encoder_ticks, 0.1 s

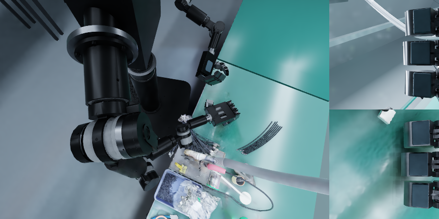R joints 103 -66 -126 -63 55 -18 -38, 455 -119 7, -3 -8 -100, -99 11 2, 25, tips -111 -68 128, -98 -97 125, -74 -116 126, -52 -135 119. L joints -85 -66 -86 81 -86 -74 48, 448 60 154, 78 -36 52, -49 -86 15, 24, tips -112 70 128, -97 97 125, -74 117 125, -50 134 117. Torso joints 42. Base. Camera 196 -453 920, -6 31 -95, 98 19 0
3224,1303,612,1329,2672,1845,1617,25,-111,-68,128,-98,-97,125,-74,-116,126,-52,-135,119,1079,1299,1069,2967,1067,1210,2596,24,-112,70,128,-97,97,125,-74,117,125,-50,134,117,42,0,0,2048

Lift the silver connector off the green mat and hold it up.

3226,1305,598,1336,2664,1824,1627,19,-111,-69,128,-94,-92,122,-70,-111,123,-48,-129,116,1079,1299,1069,2967,1067,1210,2596,23,-112,70,127,-97,98,125,-74,117,125,-50,134,117,42,0,0,2048
